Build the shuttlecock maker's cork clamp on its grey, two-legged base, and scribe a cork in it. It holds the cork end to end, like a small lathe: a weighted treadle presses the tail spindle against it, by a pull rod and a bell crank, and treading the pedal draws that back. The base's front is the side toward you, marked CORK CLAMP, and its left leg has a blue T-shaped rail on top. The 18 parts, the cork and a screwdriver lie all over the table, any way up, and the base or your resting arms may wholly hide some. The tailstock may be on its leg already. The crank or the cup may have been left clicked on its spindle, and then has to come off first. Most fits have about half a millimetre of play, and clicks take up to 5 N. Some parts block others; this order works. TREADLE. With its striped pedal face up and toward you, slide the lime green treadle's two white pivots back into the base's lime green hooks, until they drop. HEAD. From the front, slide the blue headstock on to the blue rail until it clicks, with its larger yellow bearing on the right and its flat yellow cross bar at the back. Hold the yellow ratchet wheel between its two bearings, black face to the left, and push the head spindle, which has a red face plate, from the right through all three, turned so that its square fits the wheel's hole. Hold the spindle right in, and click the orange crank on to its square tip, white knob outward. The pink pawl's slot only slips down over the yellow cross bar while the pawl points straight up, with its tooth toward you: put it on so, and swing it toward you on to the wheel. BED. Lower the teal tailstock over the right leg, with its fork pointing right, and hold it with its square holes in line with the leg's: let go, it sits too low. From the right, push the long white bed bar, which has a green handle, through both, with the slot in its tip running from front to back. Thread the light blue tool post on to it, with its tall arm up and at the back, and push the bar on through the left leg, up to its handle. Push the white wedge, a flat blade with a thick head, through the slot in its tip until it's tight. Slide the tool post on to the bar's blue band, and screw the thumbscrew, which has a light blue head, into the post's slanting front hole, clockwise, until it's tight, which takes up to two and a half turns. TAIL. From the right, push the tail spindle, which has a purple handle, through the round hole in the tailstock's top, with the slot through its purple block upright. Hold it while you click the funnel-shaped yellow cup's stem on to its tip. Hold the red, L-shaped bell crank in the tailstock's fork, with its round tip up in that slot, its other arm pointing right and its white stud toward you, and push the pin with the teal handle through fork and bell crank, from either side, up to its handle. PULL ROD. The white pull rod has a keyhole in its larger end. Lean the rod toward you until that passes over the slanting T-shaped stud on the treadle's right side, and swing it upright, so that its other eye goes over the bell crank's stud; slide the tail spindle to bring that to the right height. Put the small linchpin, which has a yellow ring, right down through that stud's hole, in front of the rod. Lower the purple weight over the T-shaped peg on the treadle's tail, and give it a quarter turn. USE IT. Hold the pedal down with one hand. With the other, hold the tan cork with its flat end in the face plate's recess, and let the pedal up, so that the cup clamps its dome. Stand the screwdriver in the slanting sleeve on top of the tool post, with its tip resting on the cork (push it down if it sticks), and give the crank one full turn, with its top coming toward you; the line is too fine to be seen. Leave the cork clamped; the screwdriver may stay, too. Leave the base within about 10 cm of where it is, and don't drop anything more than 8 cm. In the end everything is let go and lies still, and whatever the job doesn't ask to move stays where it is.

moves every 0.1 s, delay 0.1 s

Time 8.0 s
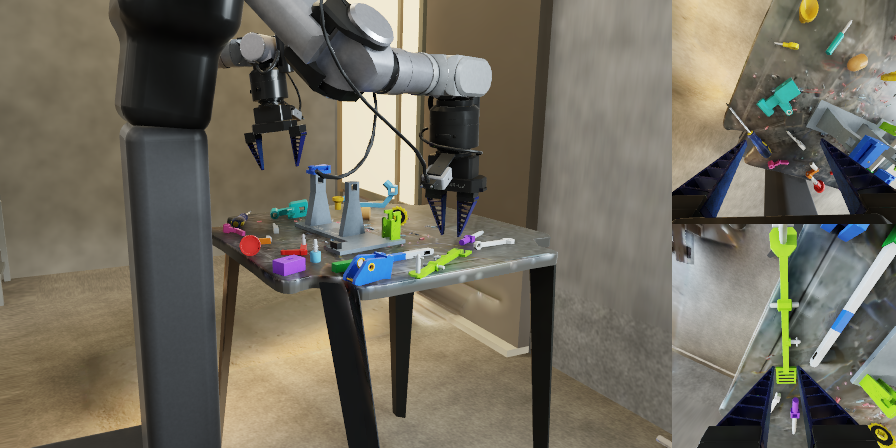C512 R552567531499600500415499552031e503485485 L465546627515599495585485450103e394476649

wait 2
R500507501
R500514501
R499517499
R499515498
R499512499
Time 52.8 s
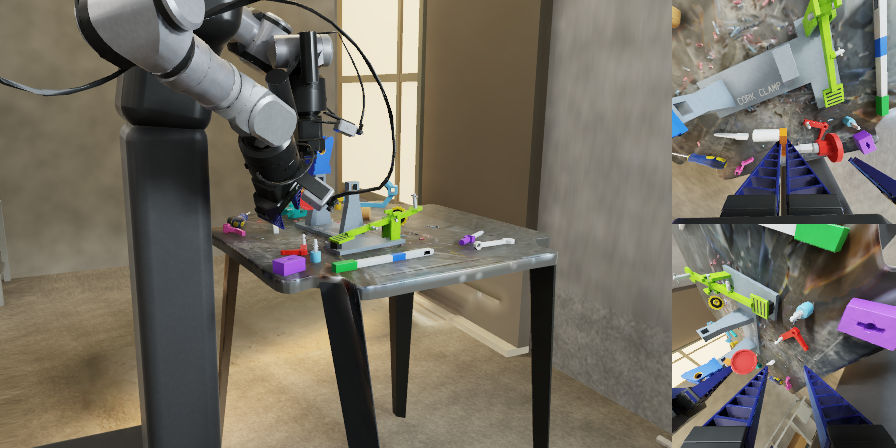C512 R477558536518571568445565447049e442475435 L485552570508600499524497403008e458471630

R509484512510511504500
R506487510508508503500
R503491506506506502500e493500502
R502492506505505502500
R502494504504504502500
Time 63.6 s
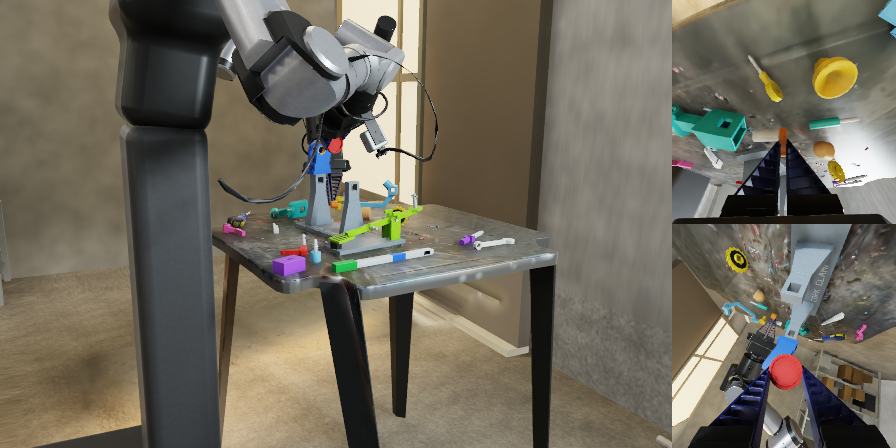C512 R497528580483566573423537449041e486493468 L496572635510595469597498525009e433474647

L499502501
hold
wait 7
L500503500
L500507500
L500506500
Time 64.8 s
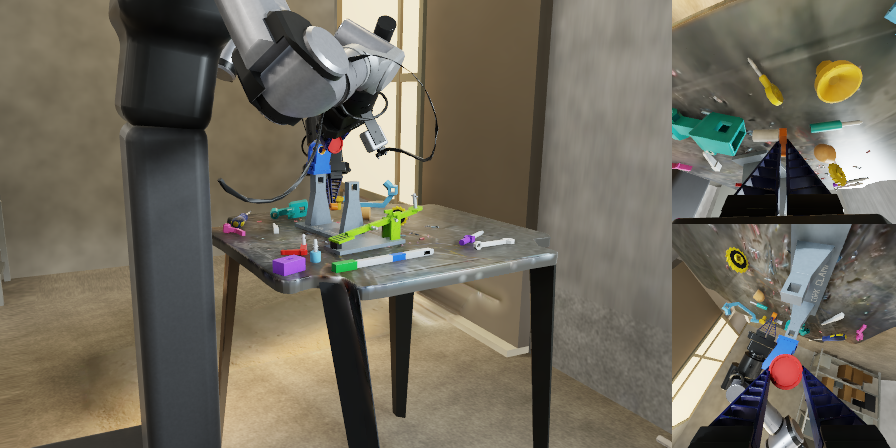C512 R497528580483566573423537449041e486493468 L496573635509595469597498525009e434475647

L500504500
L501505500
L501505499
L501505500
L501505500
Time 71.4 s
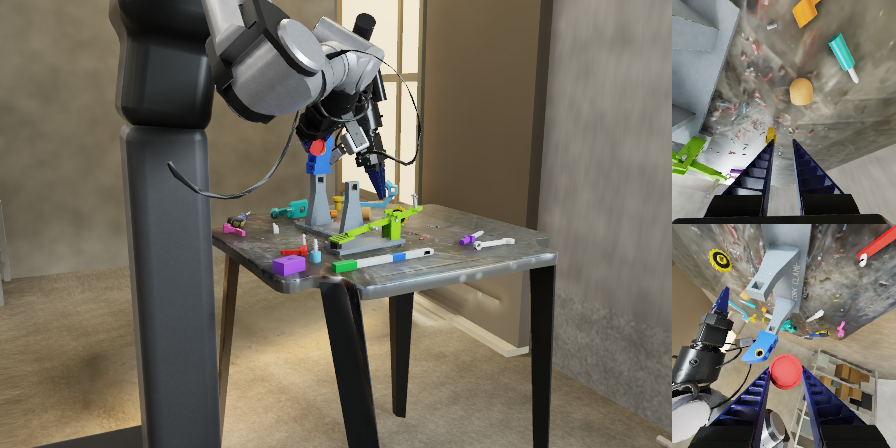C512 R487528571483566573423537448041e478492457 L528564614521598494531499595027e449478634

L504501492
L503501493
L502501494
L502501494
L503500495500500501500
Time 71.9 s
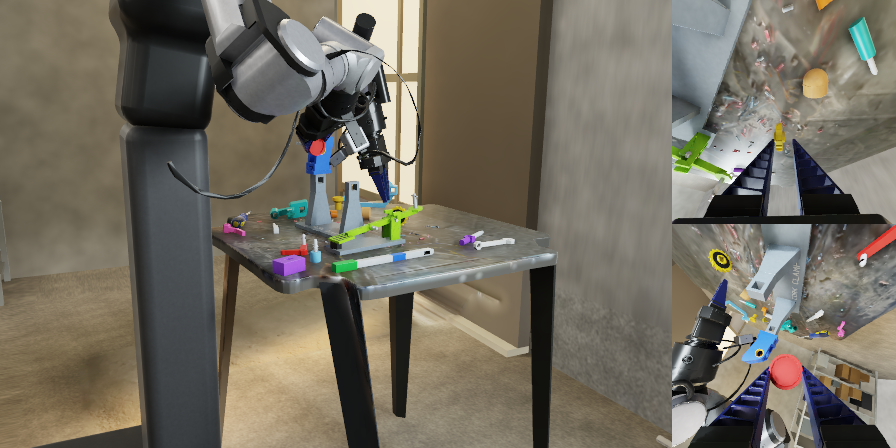C512 R487528571483566573423537448041e478492457 L529564610521598494531499595027e451479631

L502501495
L502501495
L501501496
L501500498
hold
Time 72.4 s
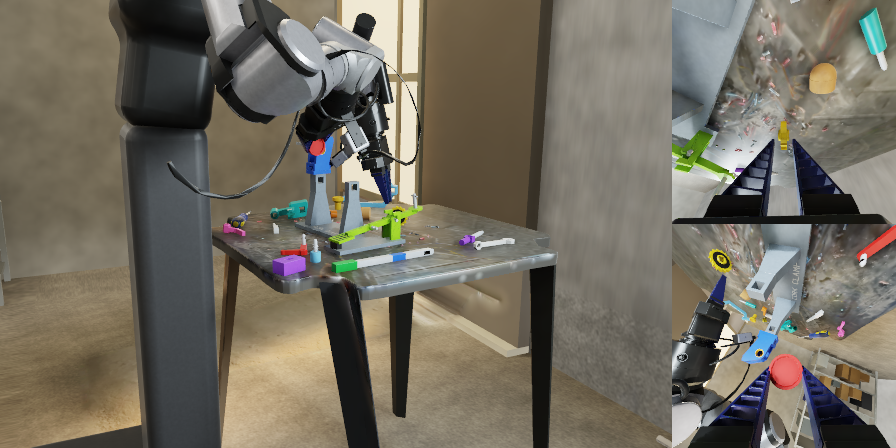C512 R487528571483566573423537448041e478492457 L530565608520598494531500595027e453479629

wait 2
L502506500
L503513499
L503516499
L502514500
L502510501
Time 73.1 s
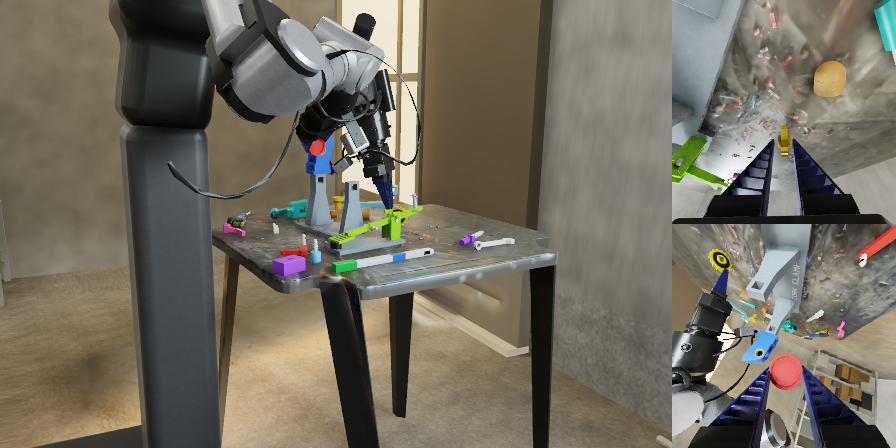C512 R487528571483566573423537448041e478492457 L531570607520598494531500595027e454480626

L501508500
L502507499
L501507500
L501506500
L500504500
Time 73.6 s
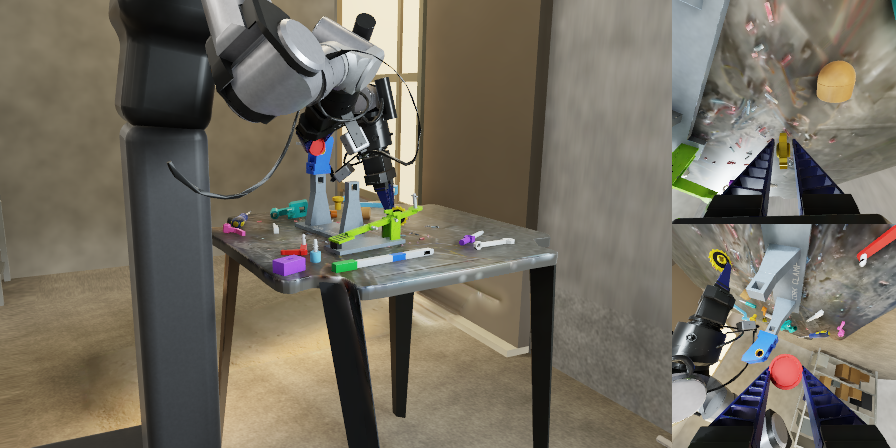C512 R487528571483566573423537448041e478492457 L532574608520598494531499595027e455481623

L501503499
L501504499
L501504499
hold
hold
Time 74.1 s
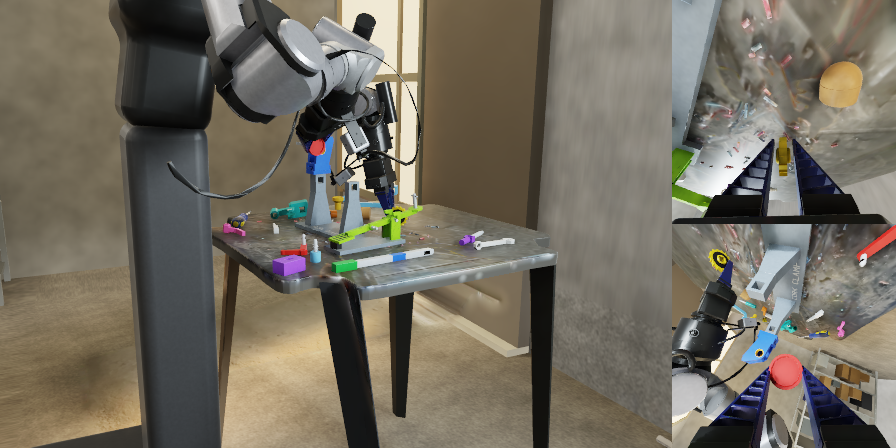C512 R487528571483566573423537448041e478492457 L532576607520598494531499595027e456482621

L501499499500500500473
L501499499500500500473
L500500499500500500486
L499501500500500501491
L499500500500500501491
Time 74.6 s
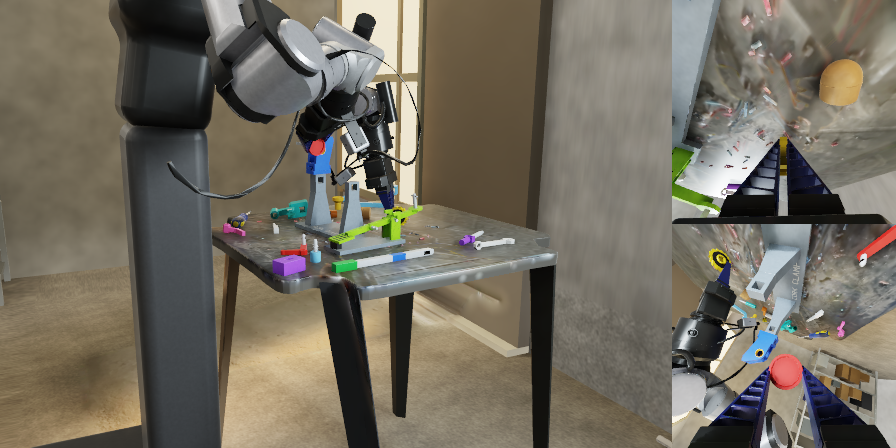C512 R487528571483566573423537448041e478492457 L533575607520598494531499595010e456481621

L500500500500500500491
hold
hold
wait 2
R504500491 L500488500
R508500482 L500476500
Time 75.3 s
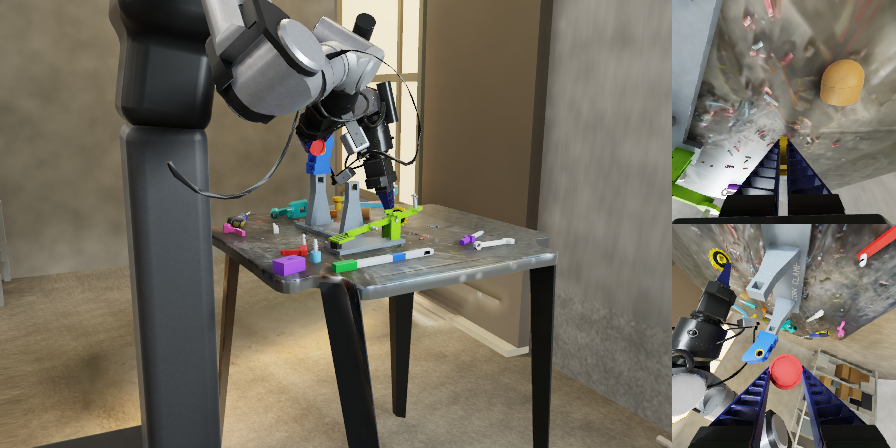C512 R488528570483566573423537448041e478492457 L532575607519598494531500595010e456481622

R507500487 L498469505
R503500496 L496467510500503500491
L495472510
L493473510500503499491
L489472513500504499491
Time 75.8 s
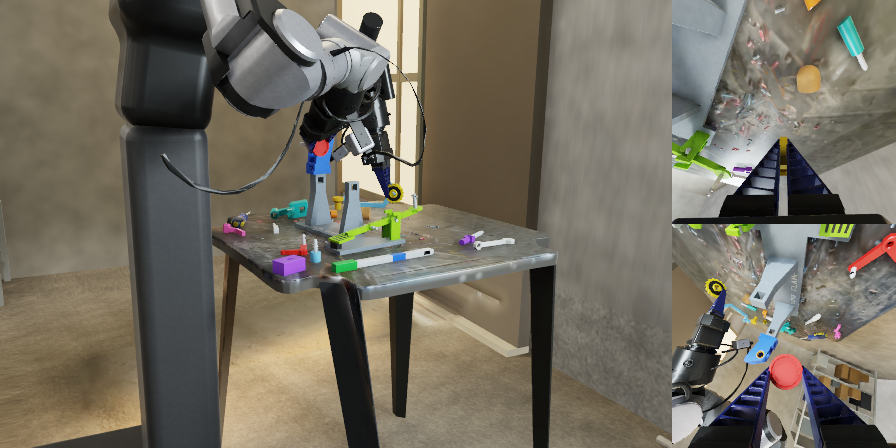C512 R490528566483566573423537449041e477490453 L530561612519598494533499594010e452477632

L487472517500504500491
L492480509499503500491
L490480509499504500491e489497511
L483477511500506501491e485495515
L482472515500505500491
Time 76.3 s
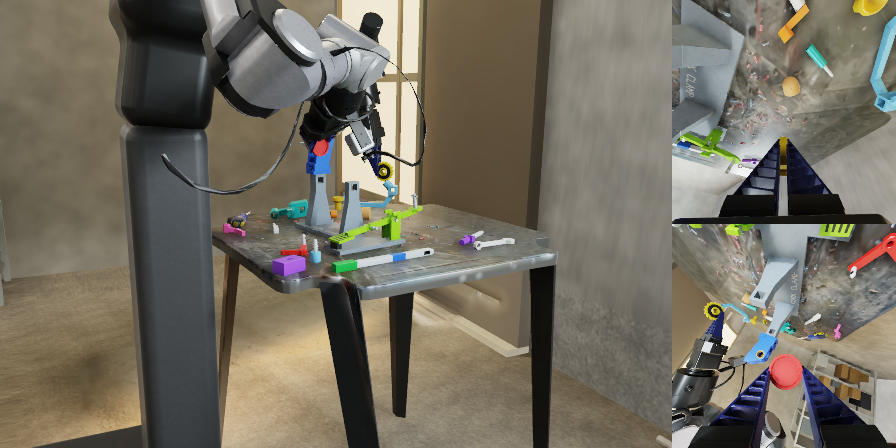C512 R489528566483566573423537448041e477490453 L524549619518598493540499592010e446473641

L489481508500504500491
L486483507500505500491
L479479507500507500491
L476475512501507500491
L484483505500505500491
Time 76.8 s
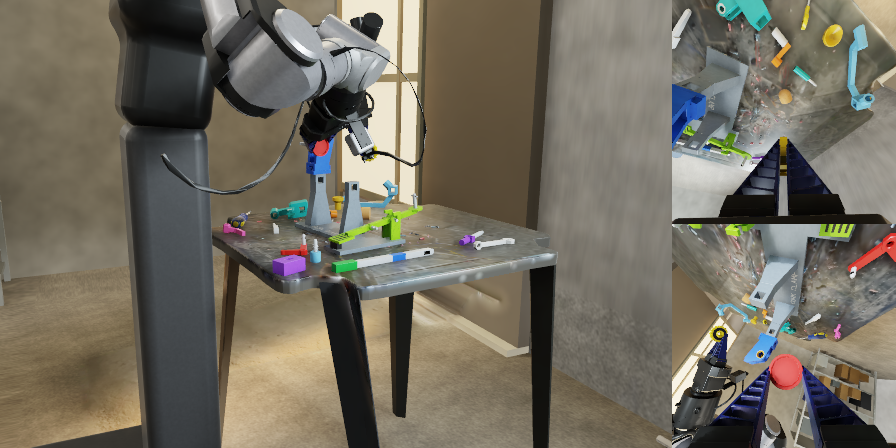C512 R490528566483566573423537448041e477490453 L515538625517598492549499587010e438467649

L482485504500506500491
L474483503500509501491
L471480506500510501491
L481487503500507500491
L478490501500507500491e482497506
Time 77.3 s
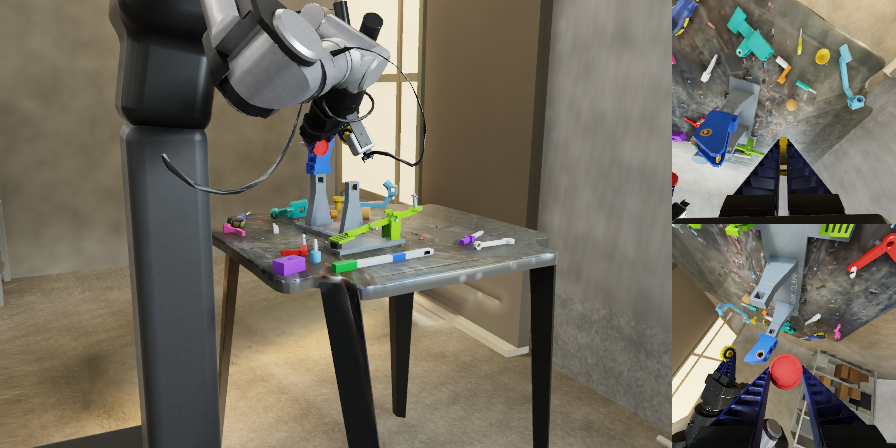C512 R490528566483566573423537448041e477490453 L503529628515598491560499580010e428461656

L470490497500511501491e476495507
L466489497500512501491
L477492497500508500491
L477497494500508500491
L470499490499511500491
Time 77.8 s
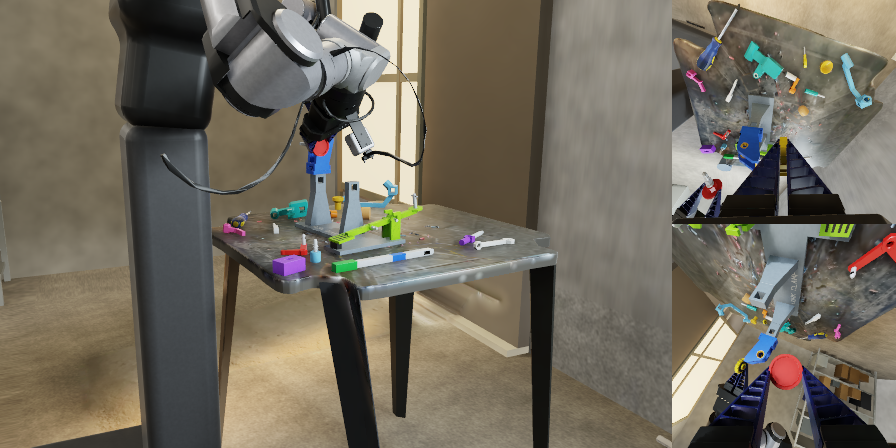C512 R490528566483566573423537448041e477490453 L490524628512599489573499569010e418457659

L464500489500513500491
L478499493500508500491
L480504489499508501491
L476508484499511500491
L469511481499512501491
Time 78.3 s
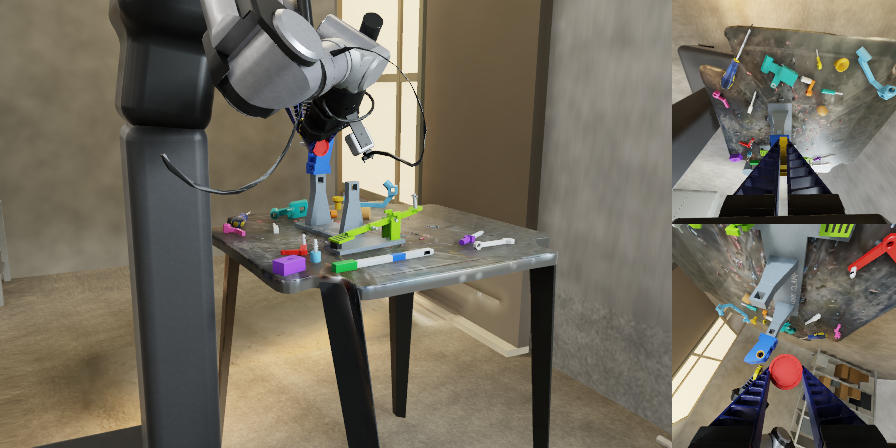C512 R490528566483566573423537448041e477490453 L477525623510599486584499554010e409454660

L480506488500507500491
L483510486500507500491e491508498
L481516481500510500491e492513496
L477519476499511501491
L484513483499507500491
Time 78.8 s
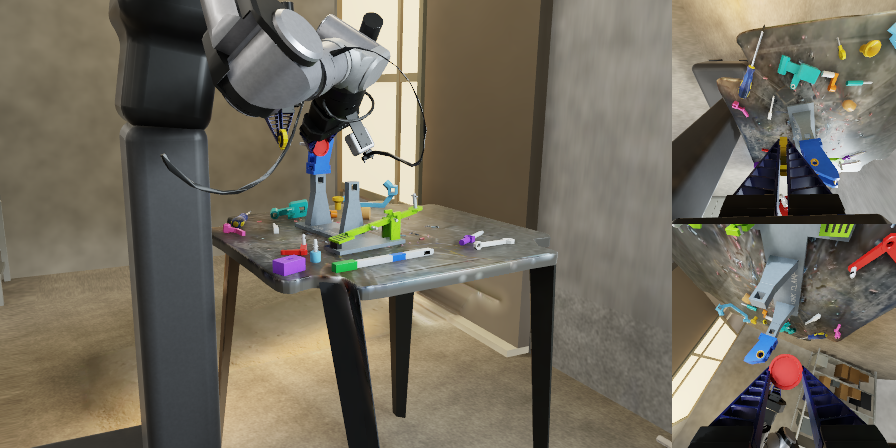C512 R490528566483566573423537448041e477490453 L465532615507599485592499539010e403456660

L488516482498507500491
L488521479499508500491
L485525474499509501491
L489516482499506501491
L493518482499505501491
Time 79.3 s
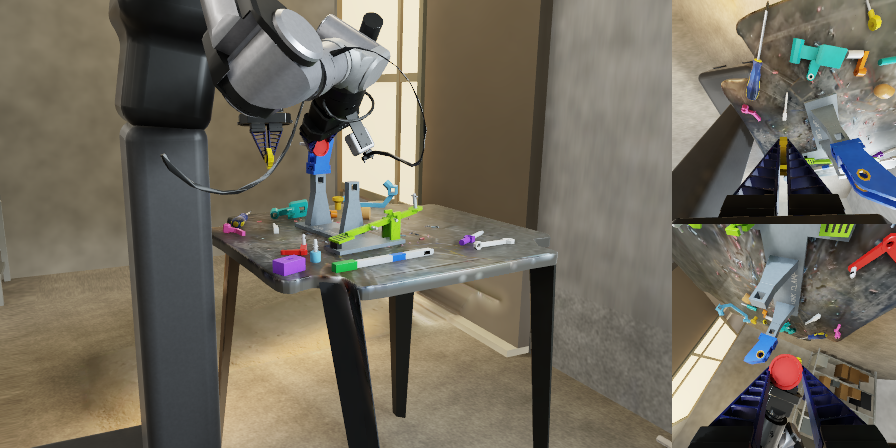C512 R490528566483566573423537448041e477490453 L460541607506599484596499527010e402462657

L496524479499506500491
L493528474499506500491
L496518484499504500491
L497519483499504501491
L502525481500504500491e505527483
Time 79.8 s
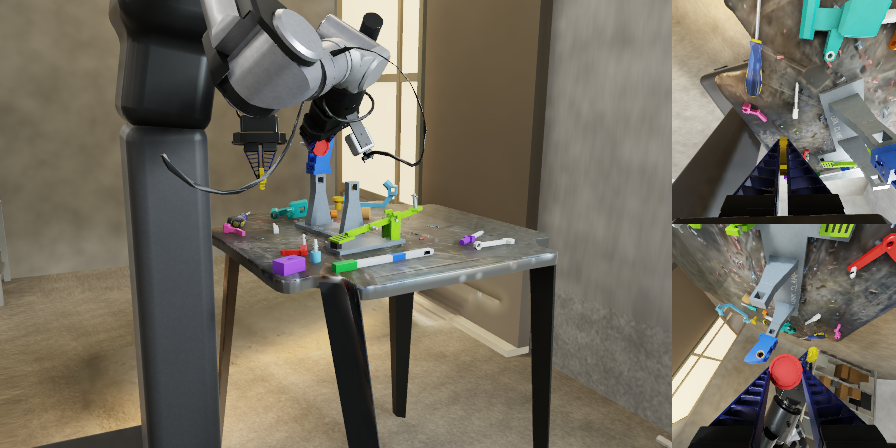C512 R490528566483566573423537448041e477490453 L457552597504598482599499517010e404473652

L500528477499505501491e505528481
L499520485499503501491
L500516488
L503516488500501500491
L502515488499502501491
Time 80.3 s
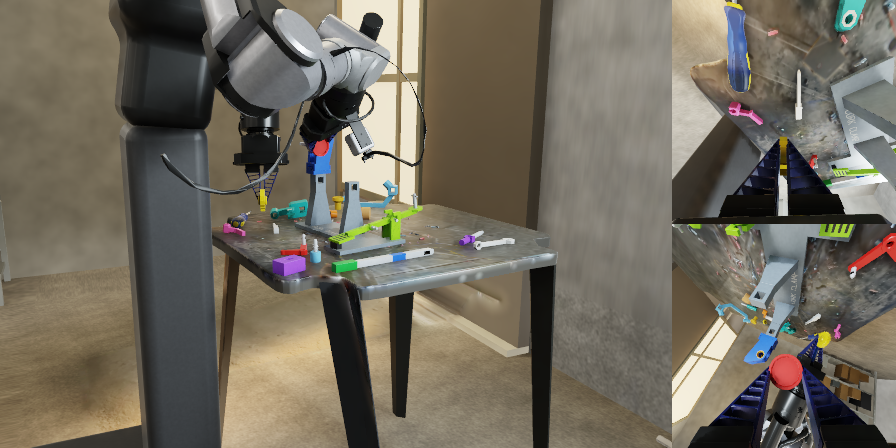C512 R490528566483566573423537448041e477490453 L458563589503598482599499512010e406483646

L502511492
L502509494
L502508494500501500491
L502506495
L502504496
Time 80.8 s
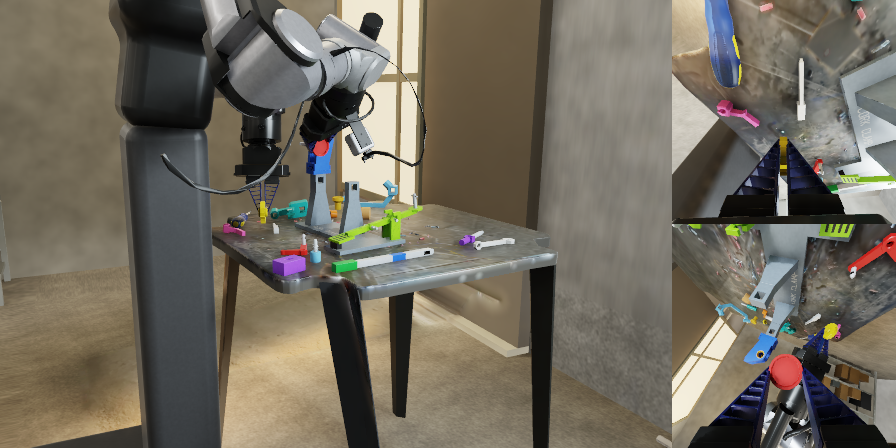C512 R490528566483566573423537448041e477490453 L459568585502598481600500510010e408487642

L502504496
L502505496500501499491
L501505496
L500503497
L500501498
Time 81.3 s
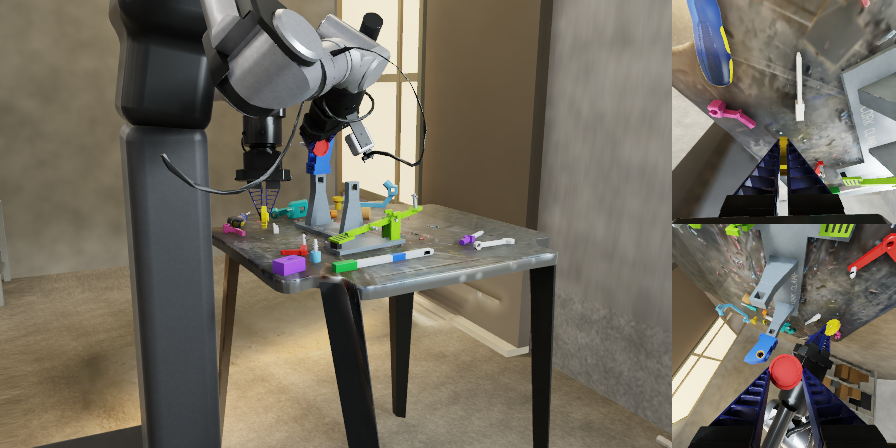C512 R490528566483566573423537448041e477490453 L460570583503598481600499509010e409489641

hold
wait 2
L500504499
L500507499
L500508500500499501491
L499507500
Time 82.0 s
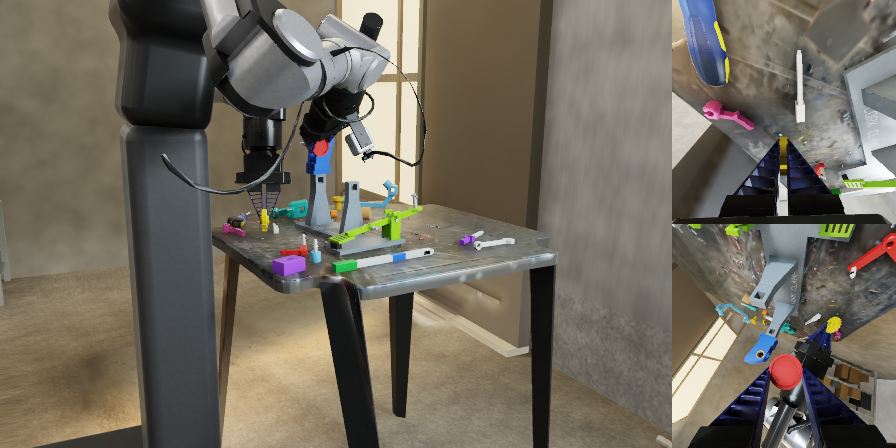C512 R490528566483566573423537448041e477490453 L460572583502598481600499509010e409489640

L500505500
L500505500
L500505500499499500491
L499506500
L499504500
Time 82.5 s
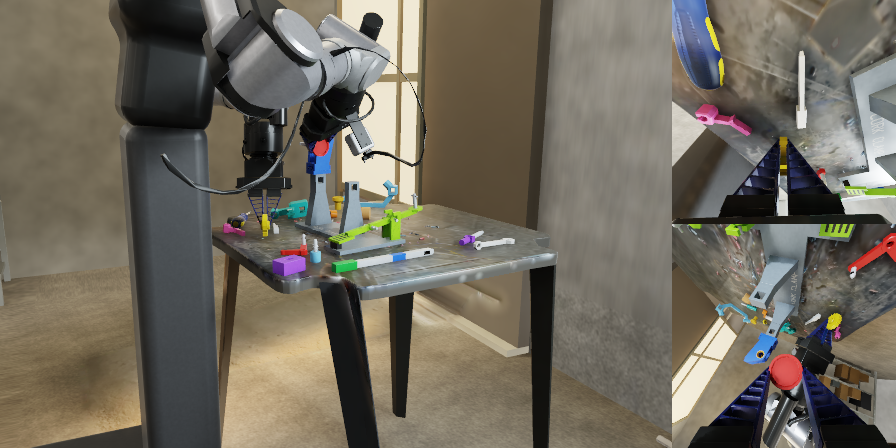C512 R490528566483566573423537448041e477490453 L460575583502598481600500510010e409490639

hold
L500500499500500500514
L500500500500500500513
L500500500500500500510
hold
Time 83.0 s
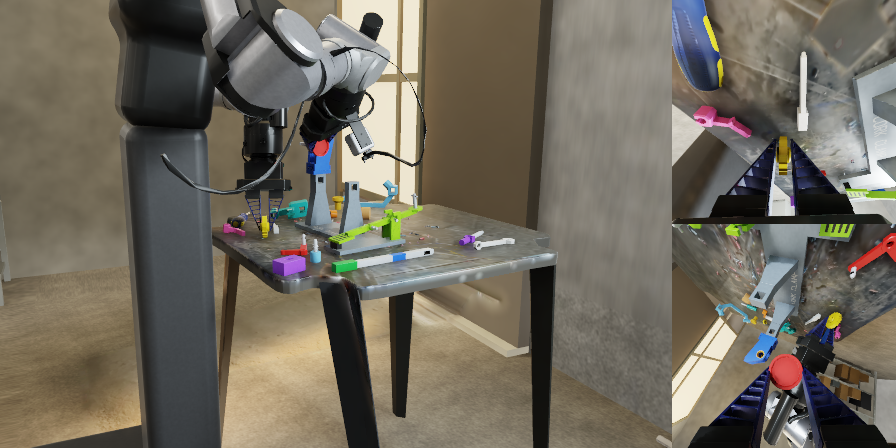C512 R490528566483566573423537448041e477490453 L460576583502598480599500510021e409490639

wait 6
L500490502
L499480504
L501474505
L502474504498500499500
L502480504491500498506
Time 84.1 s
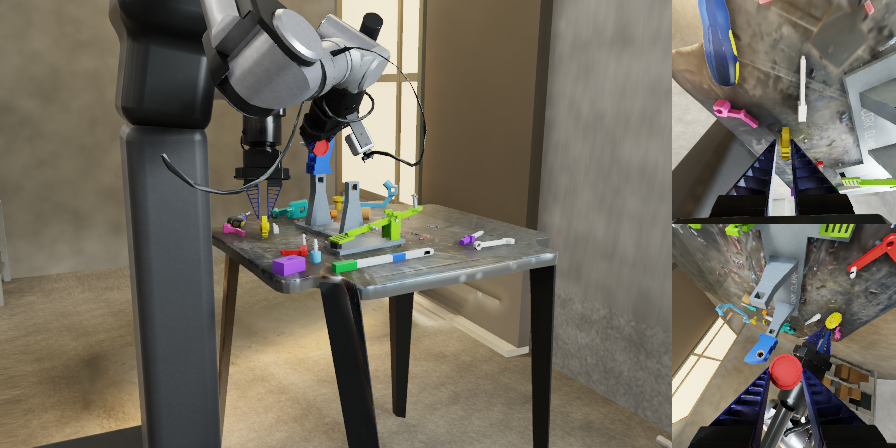C512 R490528566483566573423537448041e477490453 L459568584502598480599501510021e408487642

L502486505485501498506
L500490507484500498507
L501492508484499498500e482487508
L500494507484500499500e485492504
L501494507484499498500
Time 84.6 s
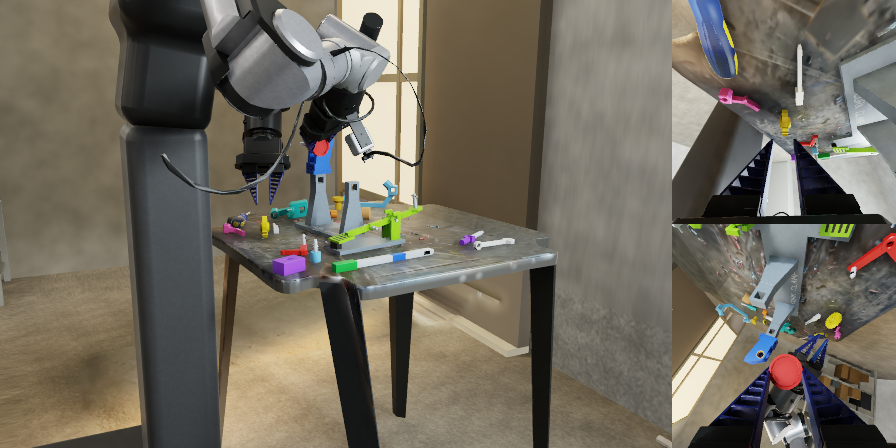C512 R490528566483566573423537448041e477490453 L459561585504588453600500507030e401479648

L502497506485499498500
L501500504485499499500
L501501502491499500500
L500502503
hold
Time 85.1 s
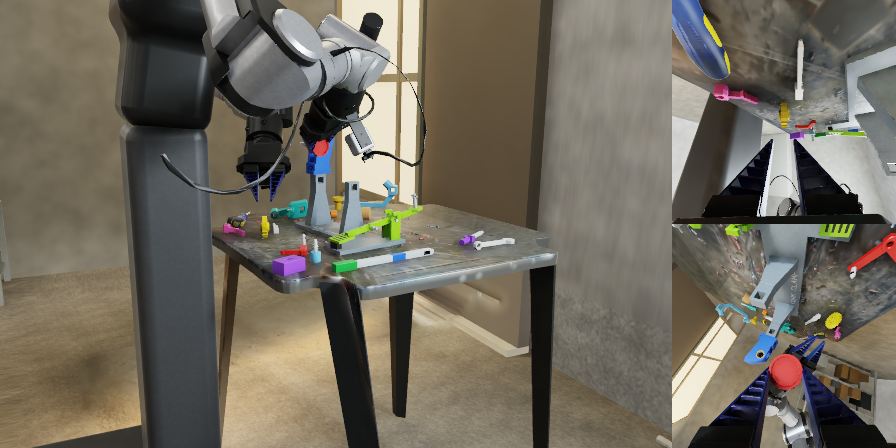C512 R490528566483566573423537448041e477490453 L459560587505575435600500508030e398479648

hold
hold
L501505495
L502510491499501499500
L502512489
L502511492
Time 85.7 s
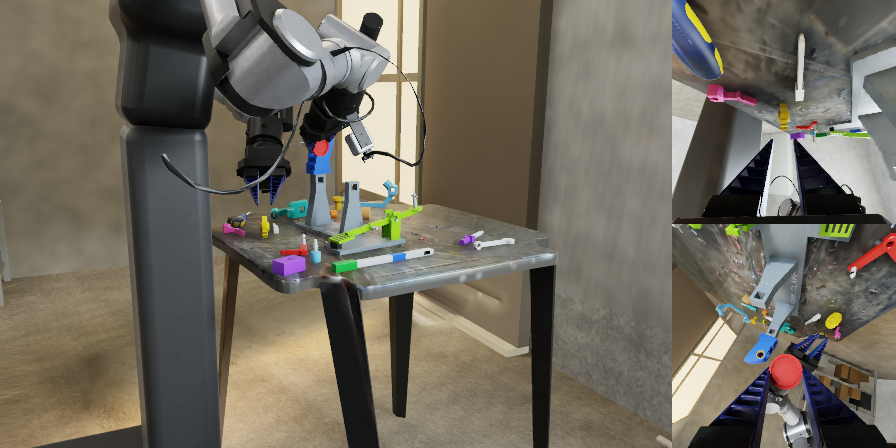C512 R490528566483566573423537448041e477490453 L459562584505575434600499507030e399481646

L501508493
L500507495
L500506496
L501505496
L501505496
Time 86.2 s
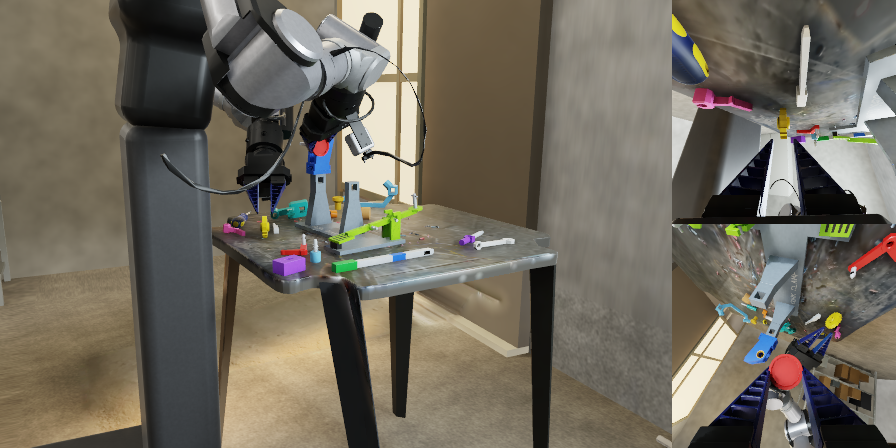C512 R490528566483566573423537448041e477490453 L460566581505575434600499507030e400484644

L501503498
L500503498
L501504497
L500504497
L500502499
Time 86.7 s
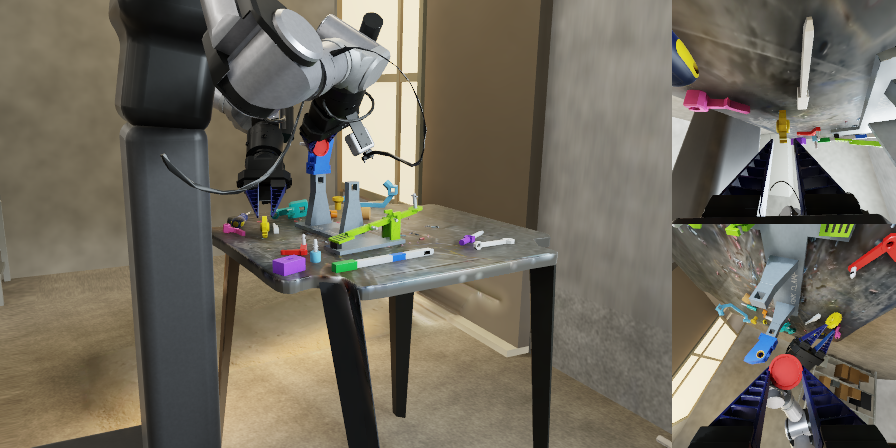C512 R490528566483566573423537448041e477490453 L460568580505575434600499507030e401485643

hold
L500501500500500500470
L500501500500500500470
L500500500500500500484
L500500500500500500492
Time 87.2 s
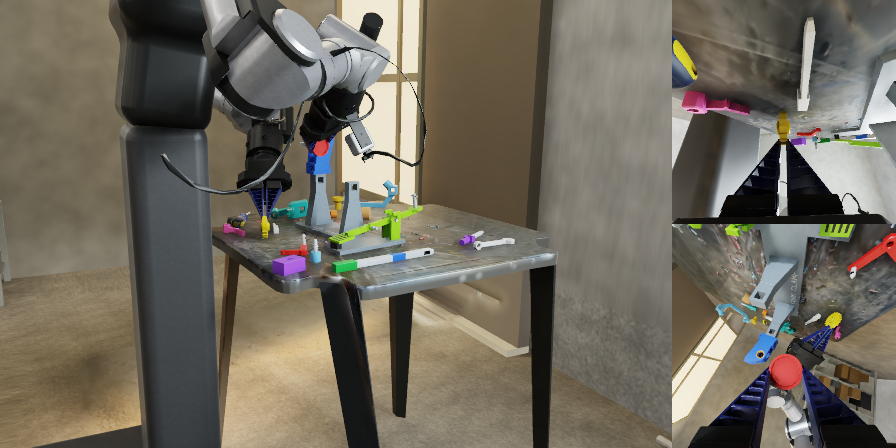C512 R490528566483566573423537448041e478490454 L460568579505575434600499507010e401485643

L500500500500500500492
L500500500500500500492
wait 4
R505498514501500500490 L500489500
R511495527502500500490 L500477500
R509495521 L501482500
R511501520501499500490 L501479500503503497491
R515505526 L501469501505506496491
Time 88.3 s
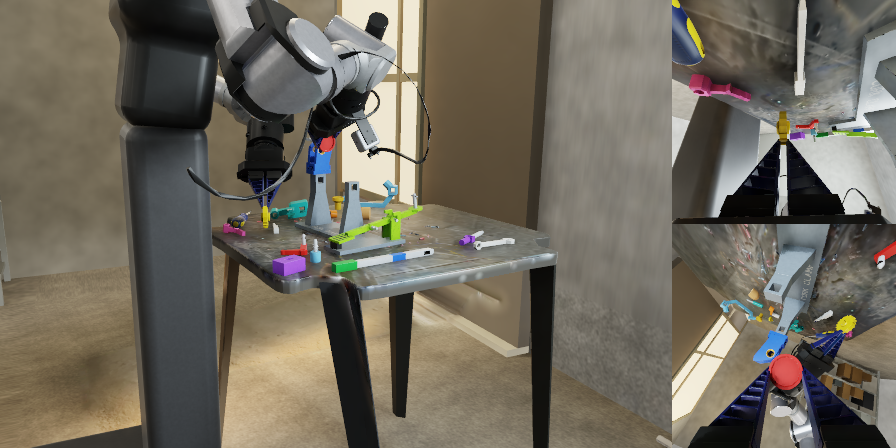C512 R493527574483564575423539449041e481492460 L460561580506575434600499507010e400482646

R513503522501499501490 L502473501504506496491
R509507511 L506474503506507495491
R508511507 L507469506509510493491
R506508506 L508474505507509493491
R507508506 L508475505508509494491
